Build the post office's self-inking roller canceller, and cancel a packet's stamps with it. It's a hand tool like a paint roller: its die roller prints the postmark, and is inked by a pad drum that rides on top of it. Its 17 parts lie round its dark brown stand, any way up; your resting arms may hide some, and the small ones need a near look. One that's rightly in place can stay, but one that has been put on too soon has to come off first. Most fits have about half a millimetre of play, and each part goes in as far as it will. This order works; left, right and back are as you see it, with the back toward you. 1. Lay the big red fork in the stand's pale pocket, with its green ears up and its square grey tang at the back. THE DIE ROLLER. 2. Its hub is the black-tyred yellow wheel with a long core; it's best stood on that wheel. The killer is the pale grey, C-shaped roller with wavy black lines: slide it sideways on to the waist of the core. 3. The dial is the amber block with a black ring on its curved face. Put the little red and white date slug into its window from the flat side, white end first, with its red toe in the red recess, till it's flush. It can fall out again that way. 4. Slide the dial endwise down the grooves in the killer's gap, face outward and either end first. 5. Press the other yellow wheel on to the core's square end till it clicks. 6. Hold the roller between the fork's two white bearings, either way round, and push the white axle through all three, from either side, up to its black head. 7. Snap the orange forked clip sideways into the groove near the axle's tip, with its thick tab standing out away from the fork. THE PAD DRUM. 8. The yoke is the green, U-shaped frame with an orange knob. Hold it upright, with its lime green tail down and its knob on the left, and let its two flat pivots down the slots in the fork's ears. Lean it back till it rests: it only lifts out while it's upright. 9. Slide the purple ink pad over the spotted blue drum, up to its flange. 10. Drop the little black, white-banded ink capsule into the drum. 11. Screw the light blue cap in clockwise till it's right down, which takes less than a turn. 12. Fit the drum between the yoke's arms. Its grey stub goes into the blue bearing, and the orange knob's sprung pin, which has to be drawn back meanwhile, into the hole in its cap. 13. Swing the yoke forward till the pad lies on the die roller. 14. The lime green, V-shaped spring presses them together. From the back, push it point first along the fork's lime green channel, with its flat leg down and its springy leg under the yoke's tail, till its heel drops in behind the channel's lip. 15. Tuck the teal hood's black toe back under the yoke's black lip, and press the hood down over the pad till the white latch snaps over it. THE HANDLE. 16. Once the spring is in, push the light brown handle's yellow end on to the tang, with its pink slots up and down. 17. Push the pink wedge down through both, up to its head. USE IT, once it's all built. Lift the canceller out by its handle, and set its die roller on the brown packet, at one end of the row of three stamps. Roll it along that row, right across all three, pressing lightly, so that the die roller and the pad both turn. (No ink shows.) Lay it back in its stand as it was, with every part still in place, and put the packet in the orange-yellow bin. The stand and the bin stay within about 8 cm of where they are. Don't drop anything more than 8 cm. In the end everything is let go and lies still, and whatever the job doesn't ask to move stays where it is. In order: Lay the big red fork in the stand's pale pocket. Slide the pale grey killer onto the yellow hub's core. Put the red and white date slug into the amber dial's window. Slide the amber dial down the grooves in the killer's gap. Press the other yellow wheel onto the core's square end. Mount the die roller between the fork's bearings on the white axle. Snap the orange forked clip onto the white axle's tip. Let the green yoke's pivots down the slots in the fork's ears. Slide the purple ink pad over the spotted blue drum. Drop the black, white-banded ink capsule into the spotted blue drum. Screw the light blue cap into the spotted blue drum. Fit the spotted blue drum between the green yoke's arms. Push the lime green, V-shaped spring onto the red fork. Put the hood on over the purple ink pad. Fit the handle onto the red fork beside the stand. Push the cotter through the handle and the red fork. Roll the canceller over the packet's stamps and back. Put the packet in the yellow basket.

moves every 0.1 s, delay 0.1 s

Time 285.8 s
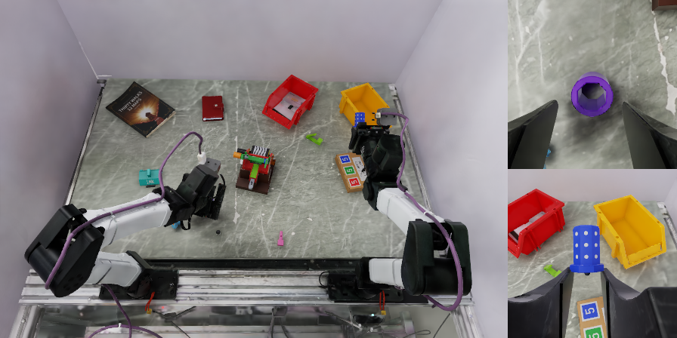C559 R584692402500511599600500500032 L472733359517579559595502470071

L504506506502501498500
L504505506502501498500
L505504506502501498500
L505506506
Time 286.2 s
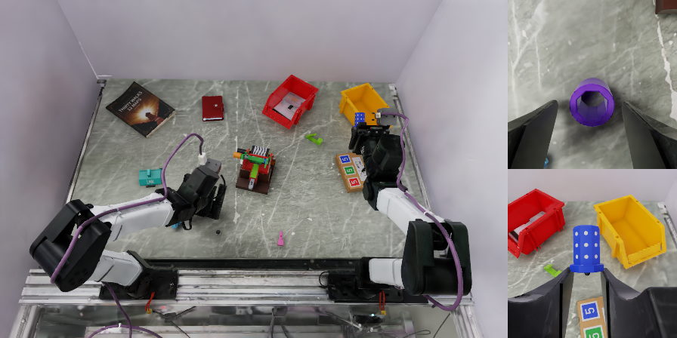C559 R584692402500511599600500500032 L472735360517578560595502470071

L504506505
L503503504
L503500503
L503499502
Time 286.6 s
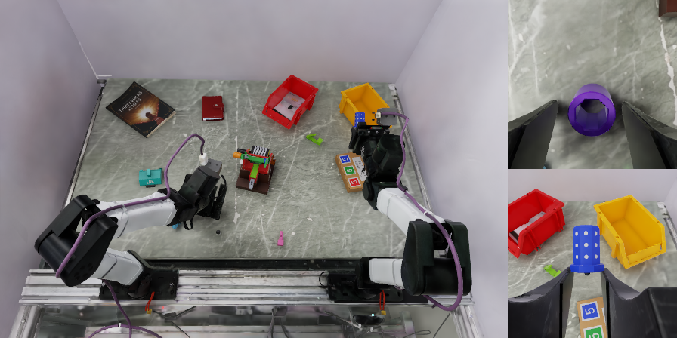C559 R584692402500511599600500500032 L472737361517578560595502470071

L503499501
L503500500
L503500500
L502500500
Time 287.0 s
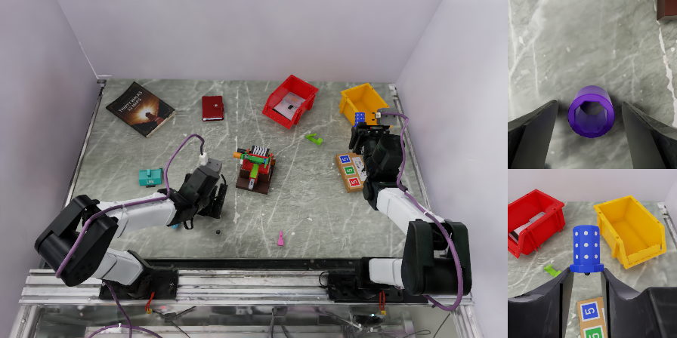C559 R584692402500511599600500500032 L473737361518577561595501470071

L502499500
hold
hold
L500500500500500500460
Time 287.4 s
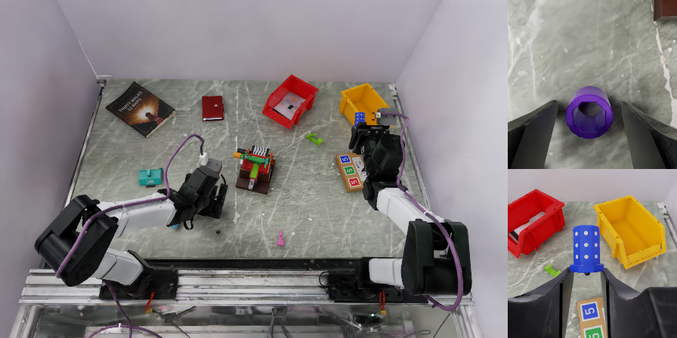C559 R584692403500511599600500500032 L473737361519577561595500469071

L500500500500500500460
L500500500500500500460
L500500500500500500461
L500499500500500500461
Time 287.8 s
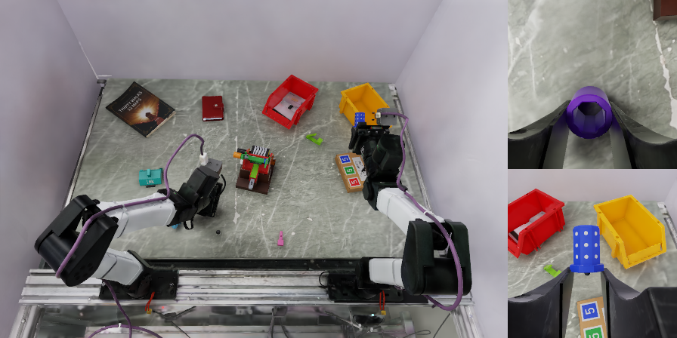C559 R584692403500511599600500500032 L473737361519577561595500469040

L500499500500500500461
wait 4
R487497499503494496490 L500490500
R473495498506489493490 L500480500
R460493498508484488490 L500465503500499497490
R450493496510481486490 L502451509501499493490
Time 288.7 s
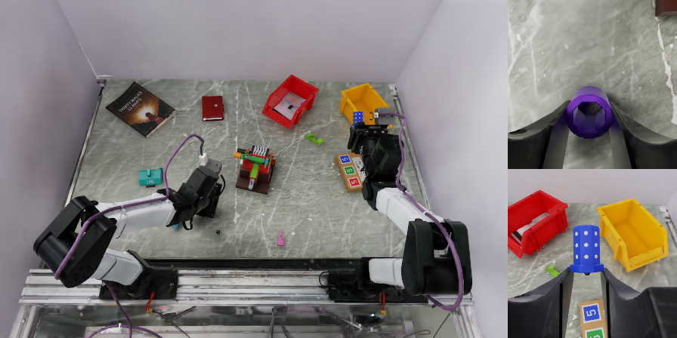C559 R579690403494507600600496506032 L472735360519578559595501469040

R464498495507485488490 L504457511502499493490
R468500494507487488490 L503458513501499489490
R471502494506488488490 L503462511499500487490
R469504493506487488490 L502460513499500485490
